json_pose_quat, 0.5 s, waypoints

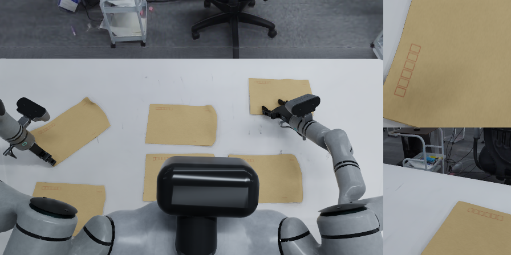R 504 -283 17, 74 33 -58, 41 -91 0, 64. L 293 496 15, -1 -3 -100, -49 -87 3, 46. Camera -49 7 944, 45 1 -89, 1 -100 0
{"right": {"position": [0.504, -0.283, 0.017], "rotation": [0.096, -0.869, -0.189, -0.448], "gripper": 0.064}, "left": {"position": [0.293, 0.496, 0.015], "rotation": [0.014, 0.967, -0.255, -0.001], "gripper": 0.046}}

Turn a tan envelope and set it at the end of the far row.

{"right": {"position": [0.455, -0.252, 0.014], "rotation": [0.103, -0.868, -0.201, -0.443]}, "left": {"position": [0.300, 0.486, 0.014], "rotation": [0.014, 0.906, -0.424, -0.006]}}
